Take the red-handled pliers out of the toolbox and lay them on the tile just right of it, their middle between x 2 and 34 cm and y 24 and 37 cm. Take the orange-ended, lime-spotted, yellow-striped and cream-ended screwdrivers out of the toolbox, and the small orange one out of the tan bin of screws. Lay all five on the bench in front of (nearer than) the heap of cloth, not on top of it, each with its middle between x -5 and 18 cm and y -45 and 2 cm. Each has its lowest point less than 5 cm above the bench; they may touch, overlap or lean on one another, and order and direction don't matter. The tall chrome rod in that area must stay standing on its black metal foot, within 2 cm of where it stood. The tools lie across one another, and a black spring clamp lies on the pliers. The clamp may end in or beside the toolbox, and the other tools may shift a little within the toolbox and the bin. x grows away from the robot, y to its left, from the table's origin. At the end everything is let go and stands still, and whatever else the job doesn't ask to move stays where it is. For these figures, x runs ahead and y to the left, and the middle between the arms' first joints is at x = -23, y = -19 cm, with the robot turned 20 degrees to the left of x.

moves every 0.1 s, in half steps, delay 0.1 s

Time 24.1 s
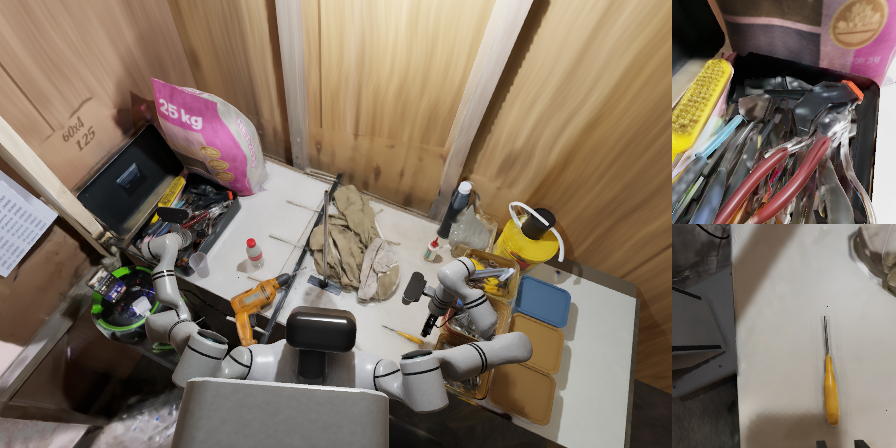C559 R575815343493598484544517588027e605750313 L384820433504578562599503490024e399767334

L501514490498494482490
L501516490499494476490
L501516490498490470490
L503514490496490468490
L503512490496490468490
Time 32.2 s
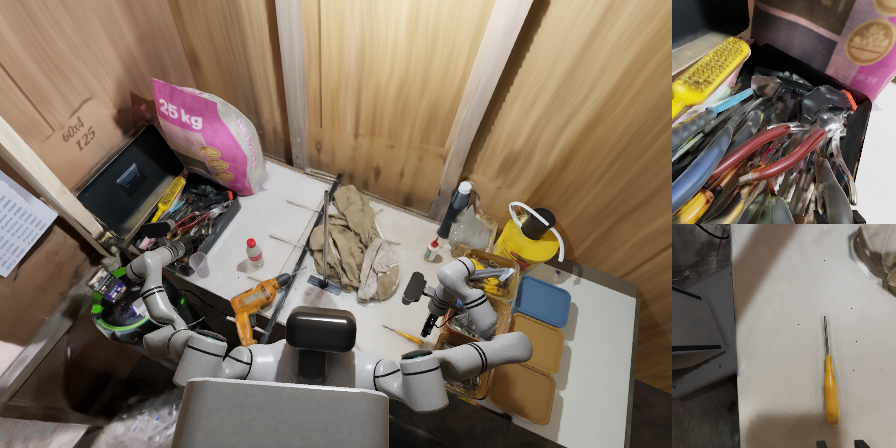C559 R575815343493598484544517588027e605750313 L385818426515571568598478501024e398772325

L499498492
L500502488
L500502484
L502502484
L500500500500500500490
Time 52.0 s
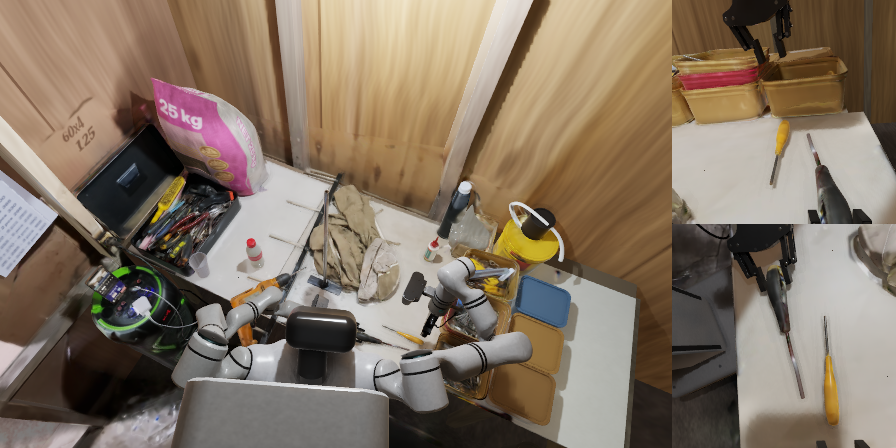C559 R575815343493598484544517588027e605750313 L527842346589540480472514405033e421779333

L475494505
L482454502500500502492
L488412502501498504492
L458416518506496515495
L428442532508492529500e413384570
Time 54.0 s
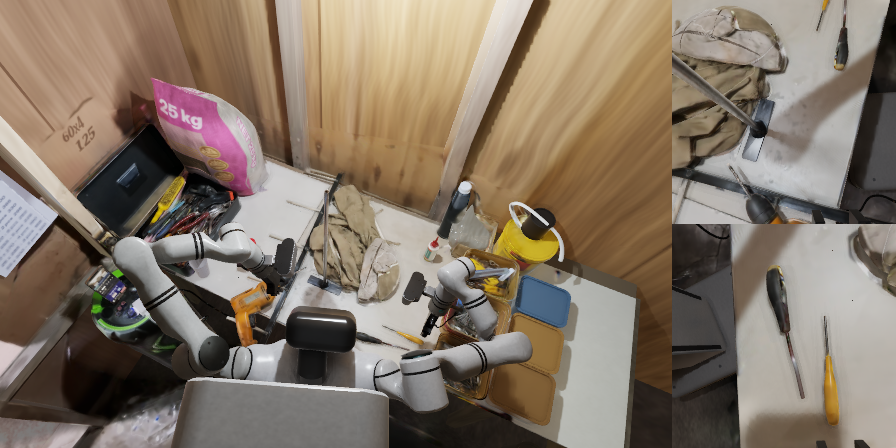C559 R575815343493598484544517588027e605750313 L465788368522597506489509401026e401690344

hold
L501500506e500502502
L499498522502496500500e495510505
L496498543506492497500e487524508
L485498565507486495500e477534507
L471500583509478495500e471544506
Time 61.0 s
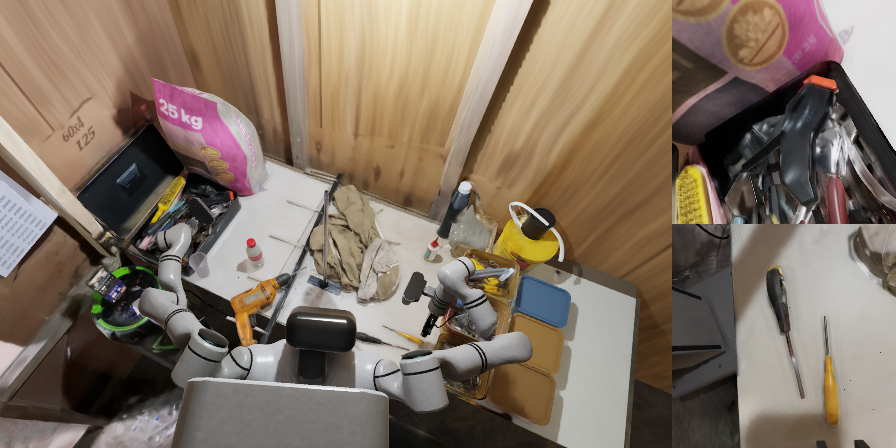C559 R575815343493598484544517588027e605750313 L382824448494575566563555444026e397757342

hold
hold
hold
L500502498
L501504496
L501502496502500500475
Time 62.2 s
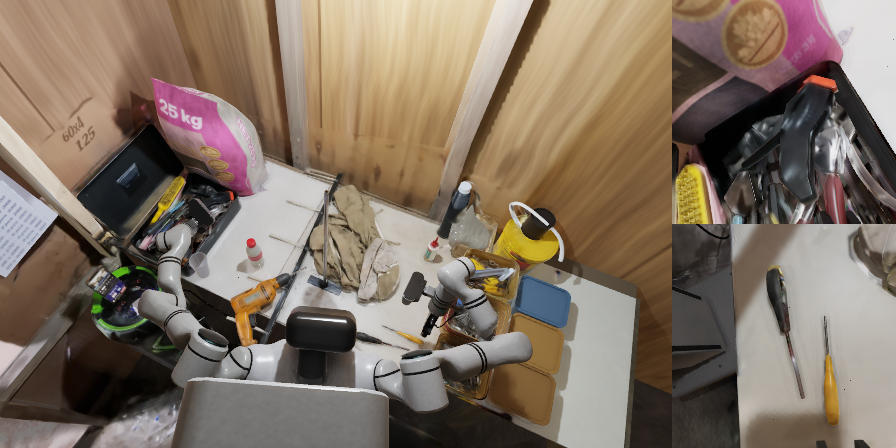C559 R575815343493598484544517588027e605750313 L382824447493575566563555445014e397758341

L503494494493498505490
L499490496495498505490
L498490500
L498492502
L498494502
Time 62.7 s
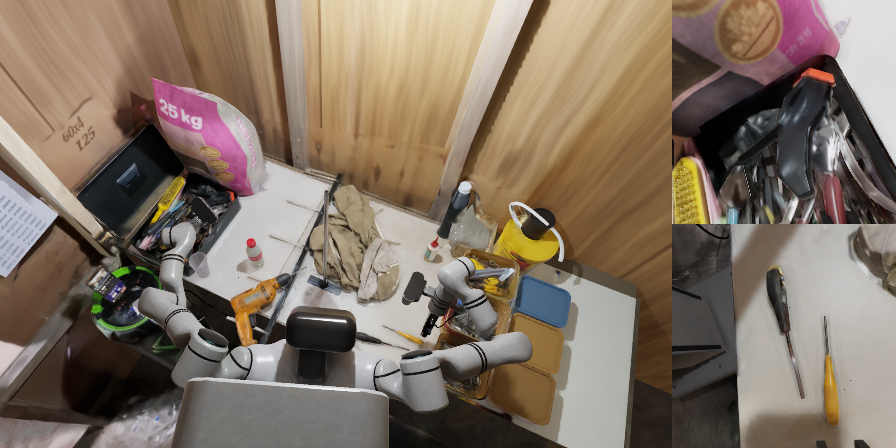C559 R575815343493598484544517588027e605750313 L382824446490577563563554444014e397757342

L499494504
L499494504
L499494504
L499494504
L499494504
L501496504
L500496502
hold
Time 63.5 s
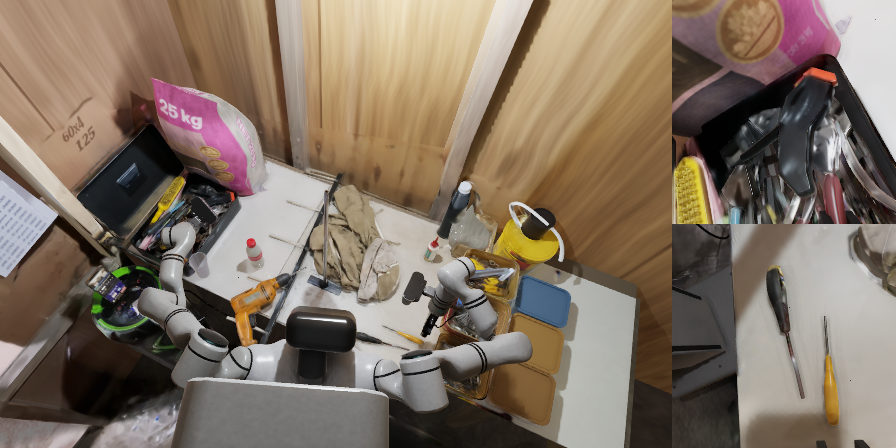C559 R575815343493598484544517588027e605750313 L382824446489577563563554444014e397757342

hold
L499494494495496505490
L498488488491492507490
L498484486491494507490
L494488483491494507490
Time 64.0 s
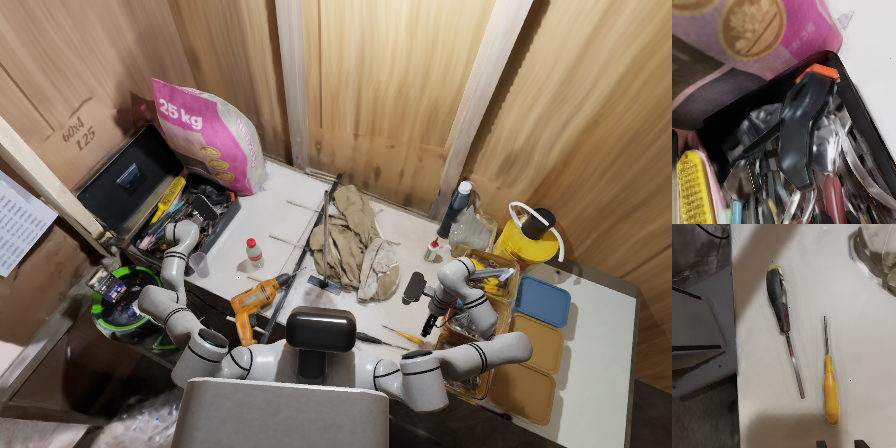C559 R575815343493598484544517588027e605750313 L382822444484579559563554444014e397756343

L489490477491494507490
L489488477493496505490
L487490478495494505490
L482494474495494505490
L484494474494498503490
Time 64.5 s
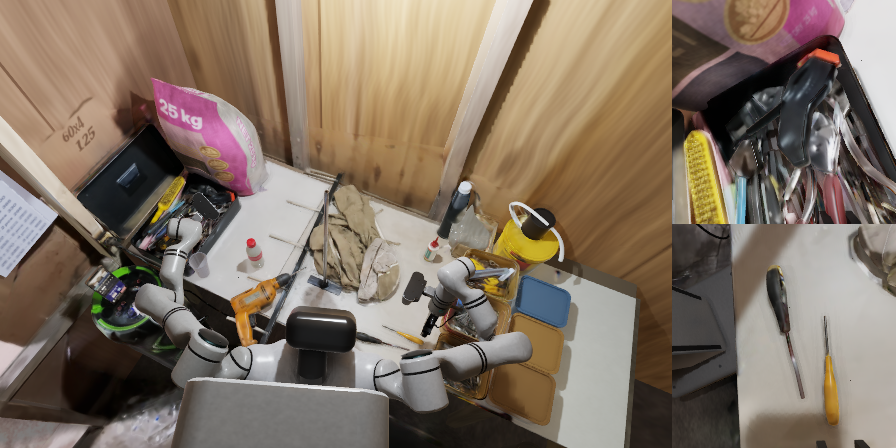C559 R575815343493598484544517588027e605750313 L380819439478582553564553445014e395755342

L480494472496496503490
L480492472496496503490
L480492472496496503490
L483494480
L490466485
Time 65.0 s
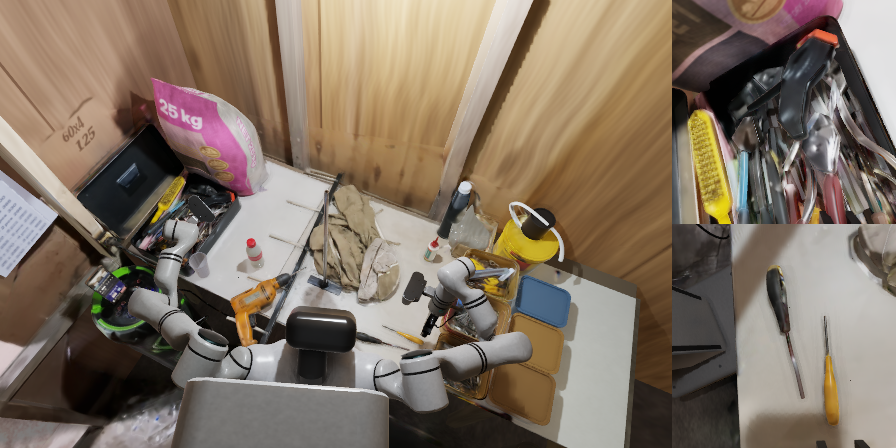C559 R575815343493598484544517588027e605750313 L376817433476583551564553445014e392753340

L496434488
L497414496
L500414498
L500448500
L498482500
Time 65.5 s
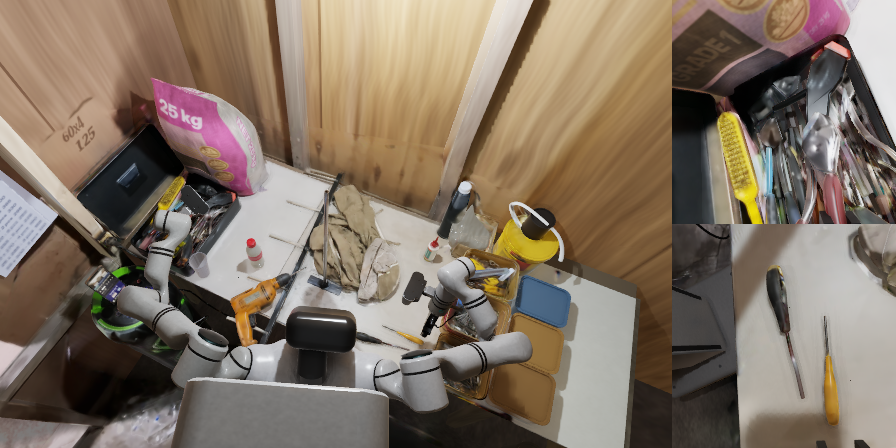C559 R575815343493598484544517588027e605750313 L376799433476582551564553445014e389747340

L499504494
L499502496
L499502496
L497502496
hold
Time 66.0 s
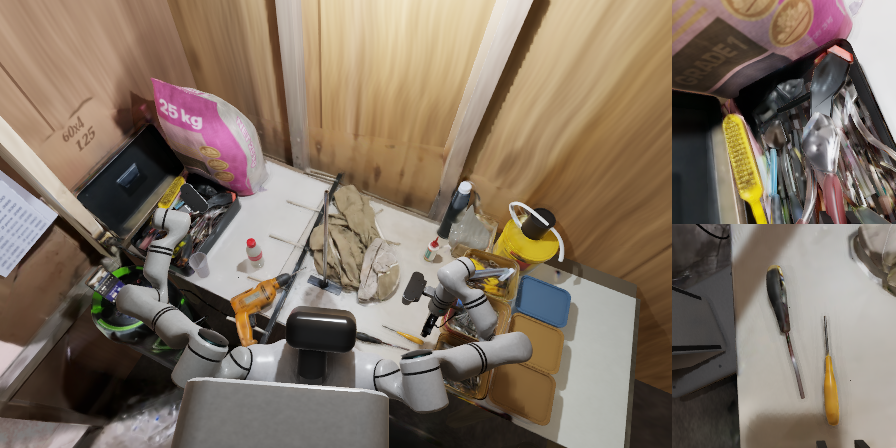C559 R575815343493598484544517588027e605750313 L376799432476583551565553445014e388747340

hold
L508506501501496494490e500502498
L536514509511492476490e494510485
L571518519522488453490e485522466
L593514520529480431490e481530450
L601496517533472417490e478532438
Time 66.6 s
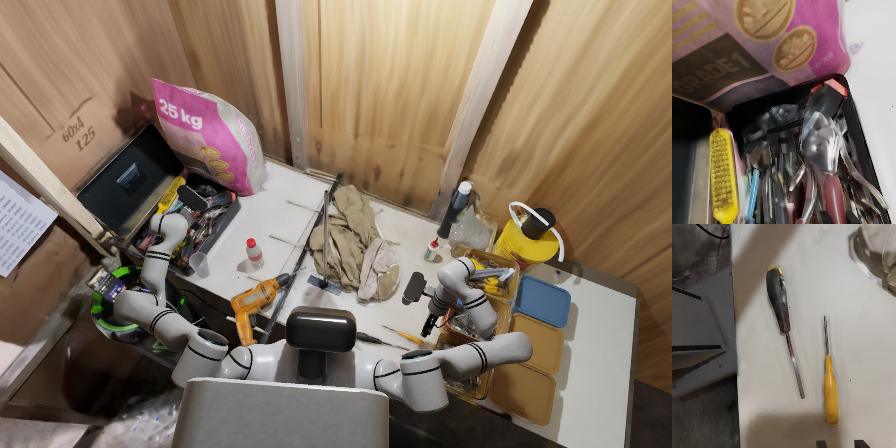C559 R575815343493598484544517588027e605750313 L389802435496579561584535460014e386750334

L594474511530466409490e479530432
L573452506526464410490e483528434
L549440503523466418490e487524437
L528446500517472433490e491518449
L512464498511484458490e495510466
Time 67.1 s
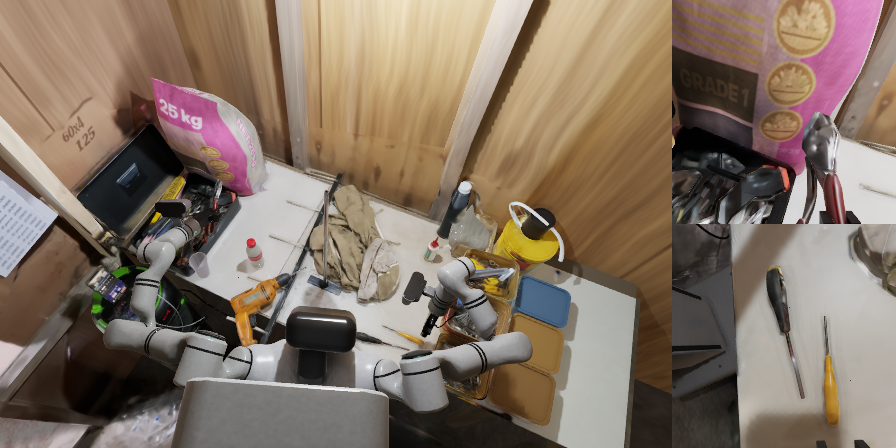C559 R575815343493598484544517588027e605750313 L406790437526554580595470490014e382755321

L504484499506494483490e498504486
L502494500
L504498501
L504498501
L502498502
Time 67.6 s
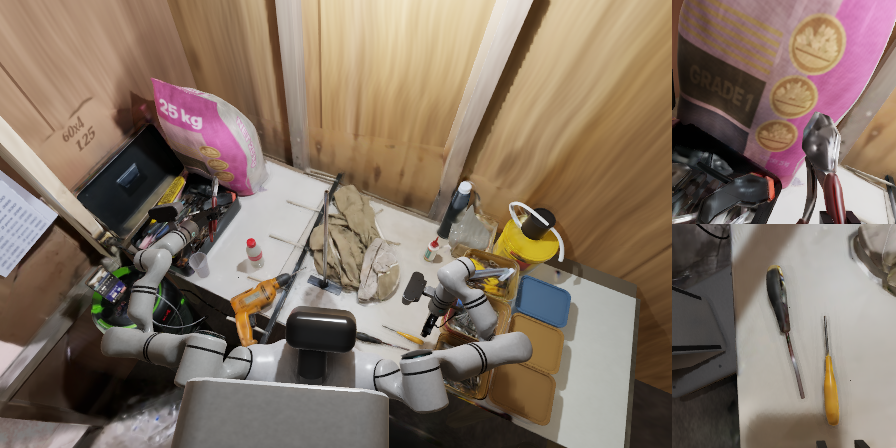C559 R575815343493598484544517588027e605750313 L406788437527550582593463492014e382756317

L502496502
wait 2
L502504502500502502490e500500502
L504518499499506510490e503502504
L508536499498510518490e503504506
L512554498500516526490e505506507
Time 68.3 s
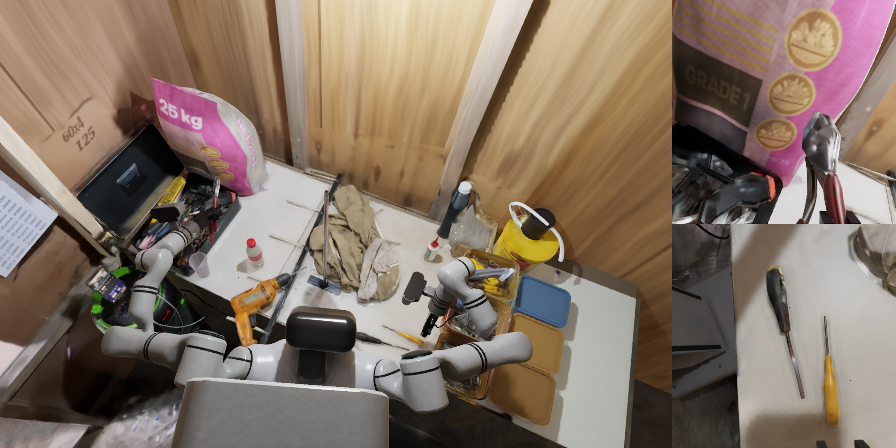C559 R575815343493598484544517588027e605750313 L407792437527552581595470488014e382757318

L514566496501522534490e507508509
L515576494501526540490e509510509
L519582491502530544490e510510511
L520586487500534546490e510510513
L522584485500536548490e512510513
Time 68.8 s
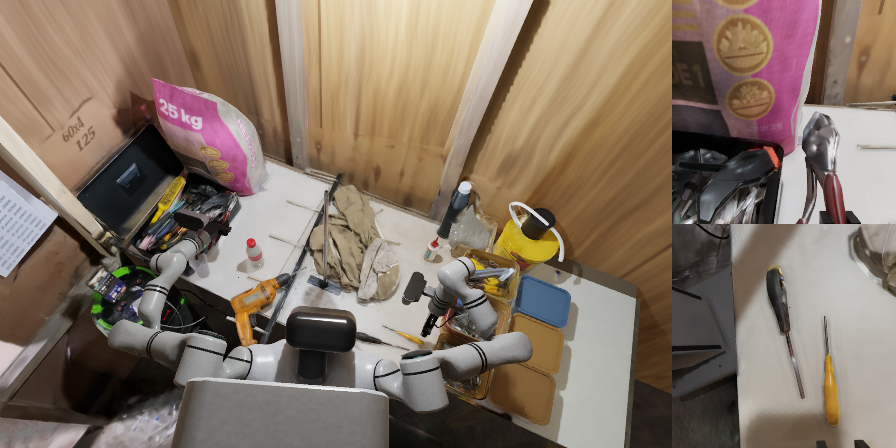C559 R575815343493598484544517588027e605750313 L411813434525562575592508462014e384759320

L522582483502536546490e512510511
L522578481502538544490e512510511
L517570479501536540490e510508511
L518558481503534536490e509506509
L514548484502528530490e507506507
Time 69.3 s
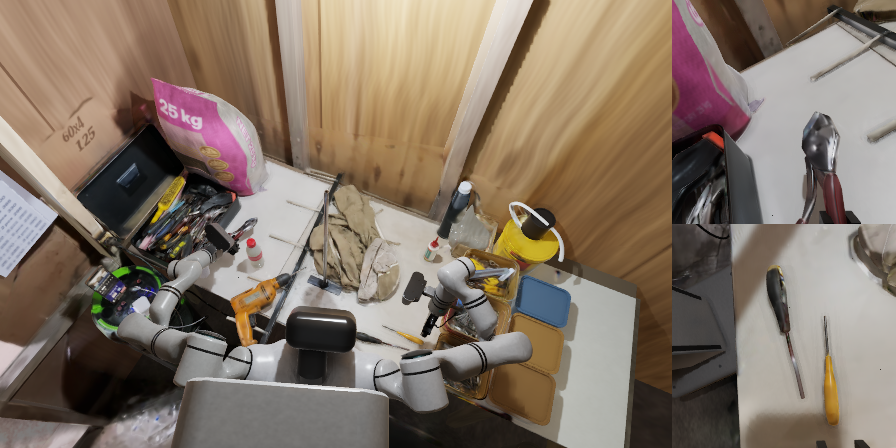C559 R575815343493598484544517588027e605750313 L416832429523570568564542435014e387761323

L511536488501522522490e507504505
L507520493502514512490e504502503
L504506497e500500502
hold
hold
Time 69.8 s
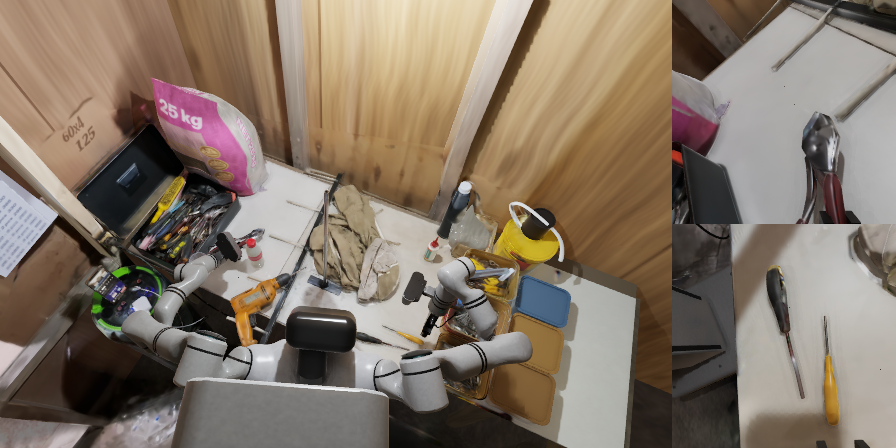C559 R575815343493598484544517588027e605750313 L418837427523572566552548429014e388762324

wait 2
L498504500
L498506500
L500508500
L504508499
L504508499
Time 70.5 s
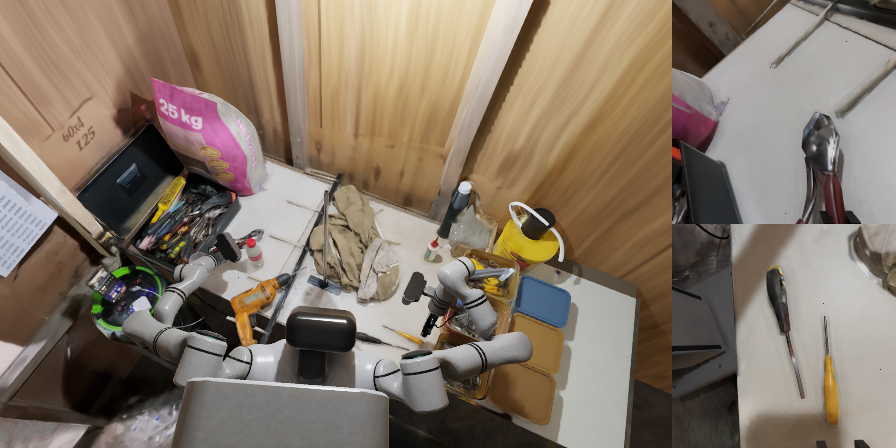C559 R575815343493598484544517588027e605750313 L417838427523572566552548430014e388762324

L504504501
L504506501
L502506500
L502508500
L502508500
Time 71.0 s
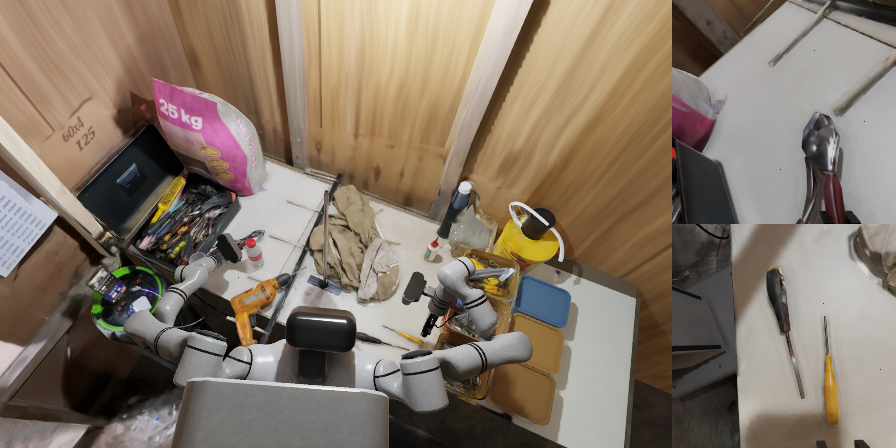C559 R575815343493598484544517588027e605750313 L417840427523572566552548430014e389763324

L504510499
L504506499
L504506499
L504506499
L504508499
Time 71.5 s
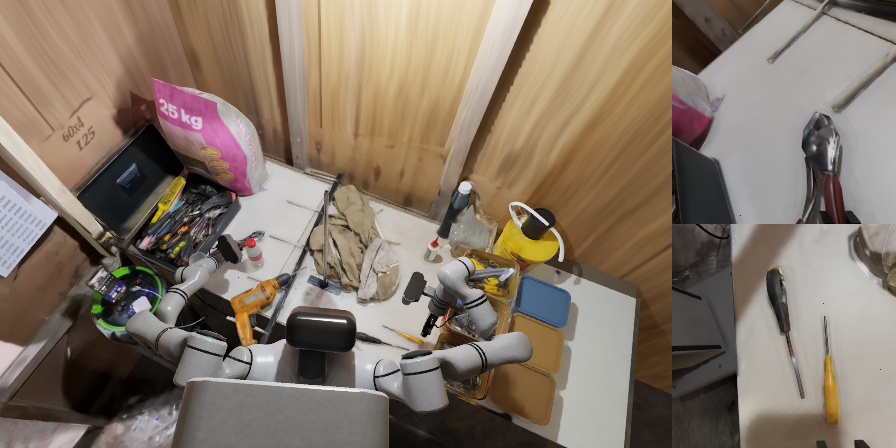C559 R575815343493598484544517588027e605750313 L417842427523572566552548430014e389763324

L502508500
L502508500
L504508499
L504508501
L504510499
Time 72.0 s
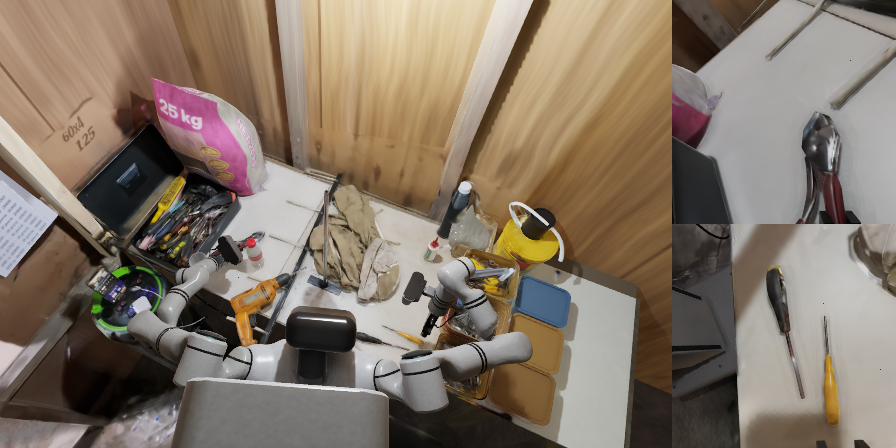C559 R575815343493598484544517588027e605750313 L417843428523571566552549430014e390764325

L503510496
L503508494
L500500500500500500490
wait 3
L500498500500500500514
L500496500500500500511
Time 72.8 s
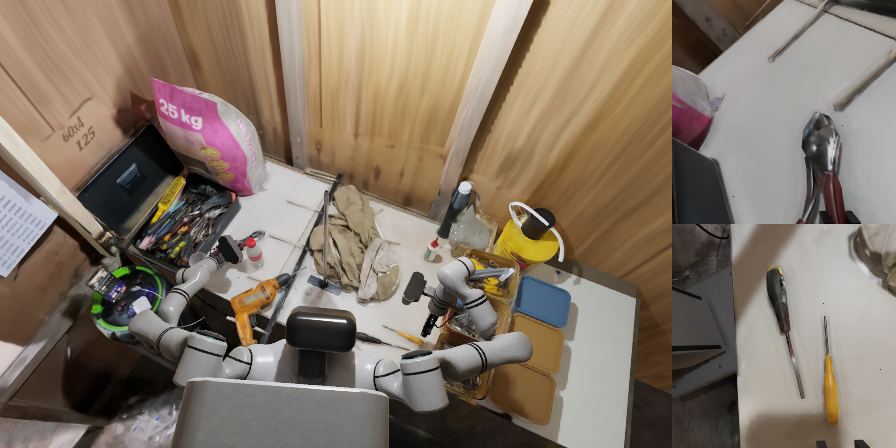C559 R575815343493598484544517588027e605750313 L417843429523571567552549430015e390764324

L496486488500500500508
L490482473
L483450476496498503500
L482420484494498503500
L457416484491490505518
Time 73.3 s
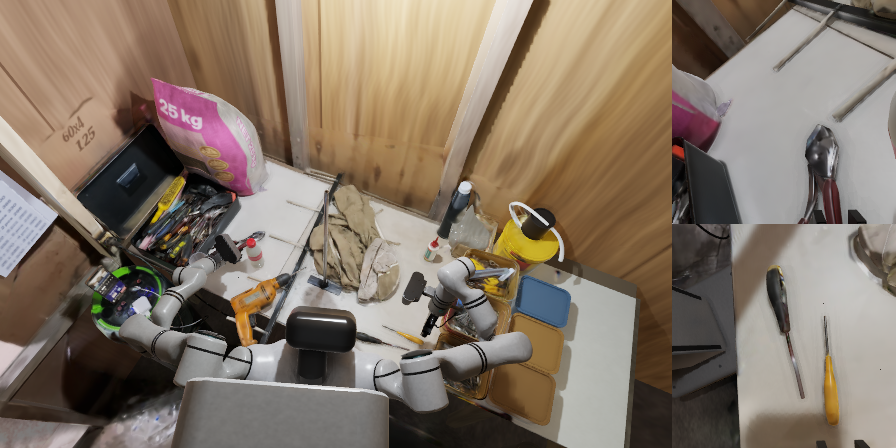C559 R575815343493598484544517588027e605750313 L417830426523570567554548431024e385759321

L433436467482480504518
L418446459478476505512
L415446457478474503500
L415446457476472503500
L415446457476472503500
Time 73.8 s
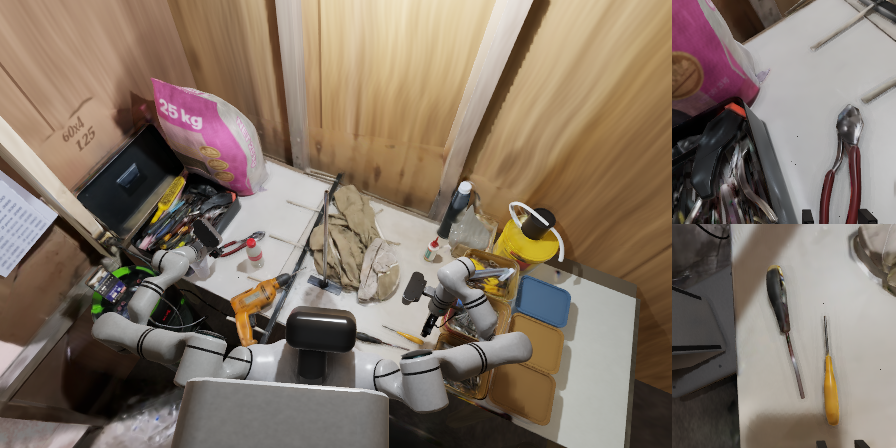C559 R575815343493598484544517588027e605750313 L399814417509582557569536437042e377744320

L420442460478474503500
L420442458478472501500
L420440458478472501500
L422440458478472501500
L424438460478472501500
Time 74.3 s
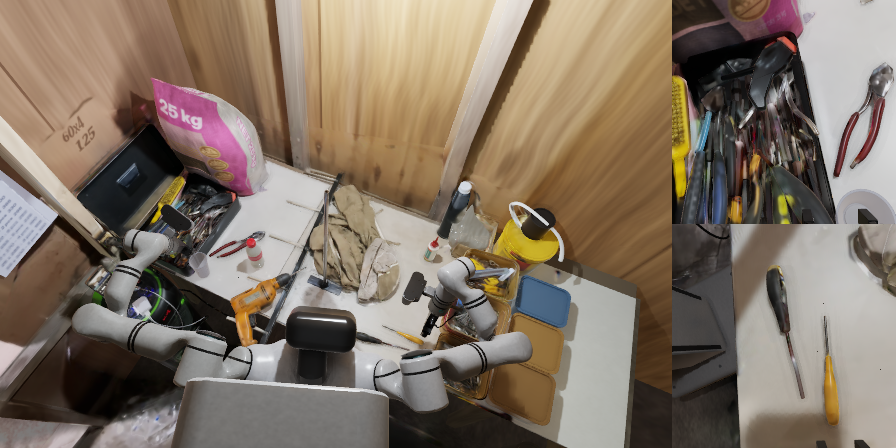C559 R575815343493598484544517588027e605750313 L379800406497591540583525451042e374729321

L424438460476472501500
L457462478486484502500
L491488493
L501502494
L497502492
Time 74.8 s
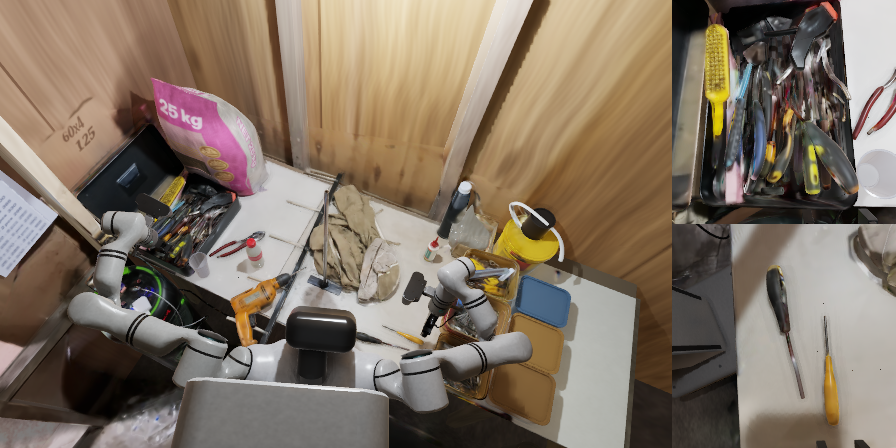C559 R575815343493598484544517588027e605750313 L370791402492595531589521459042e375721325

L497502492
L497502494
L497502494
L499502496
hold
hold
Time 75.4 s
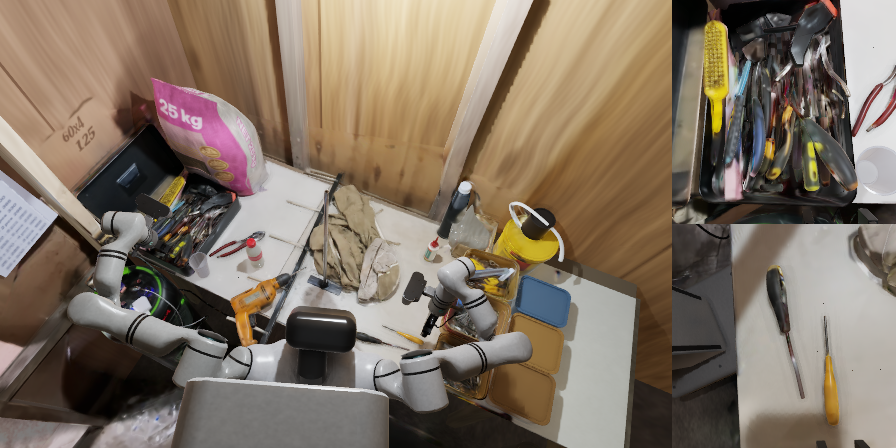C559 R575815343493598484544517588027e605750313 L370792401492595530589521459042e375722325

hold
L498504502500496500500e501504504
L497518508500488498500e506516515
L502536518498480498500e512532531
L509550525496472501500e520546546
L518558532496468501500e530552557
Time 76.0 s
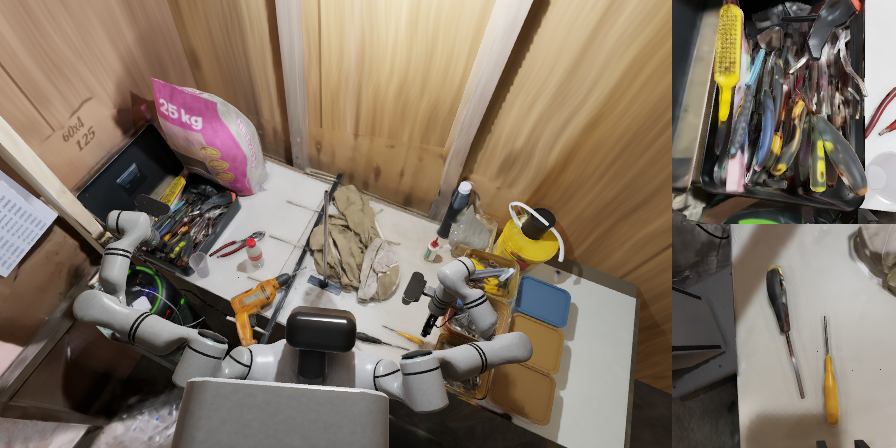C559 R575815343493598484544517588027e605750313 L368798404487595527594521474042e378727330

L525564533496466503500e541556561
L533564532497464506500e549554564
L540558531497468508500e557550563
L544548530497474510500e560542556
L542538525499478510500e557534549
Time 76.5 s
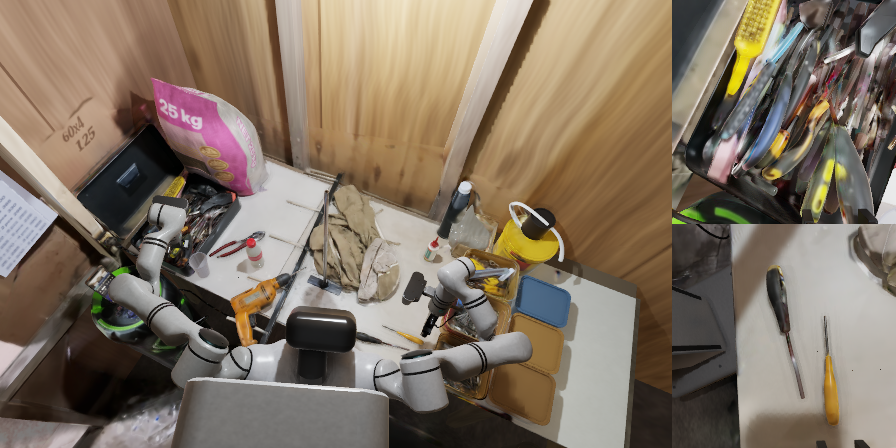C559 R575815343493598484544517588027e605750313 L374812411472594518596527506042e388738343

L537526519501484508500e545526534
L524514511501492506500e529516520
L513506506e513506510
L506502501
L504502501
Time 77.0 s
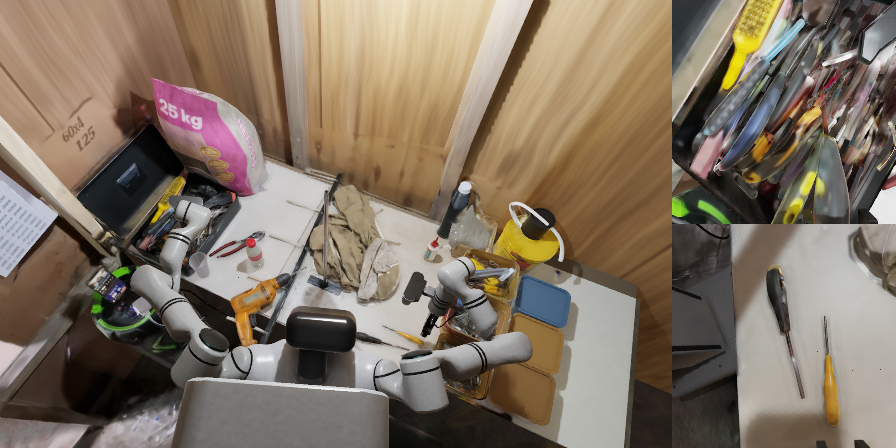C559 R575815343493598484544517588027e605750313 L378815414467593516594531514042e395743349

hold
hold
hold
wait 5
L498502500
L498506500
